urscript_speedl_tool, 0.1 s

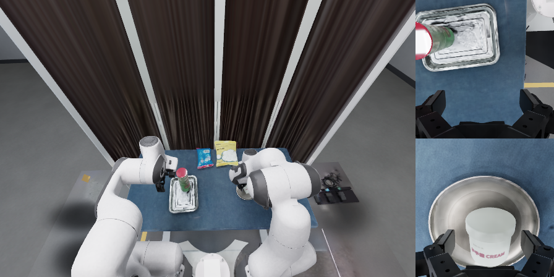R 232 1111 536, 6 98 -16, 95 -1 32, 73. L -246 838 441, -3 100 0, -3 0 -100, 85. Camera 1150, -2 75 66, 100 3 0

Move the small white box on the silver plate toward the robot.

speedl(in_tool([0.000, 0.000, 0.000, 0.00, 0.00, 0.00]), a=5) # right
rq_move(48) # right
speedl(in_tool([0.000, 0.000, 0.000, 0.00, 0.00, 0.00]), a=5) # left
rq_move(0) # left
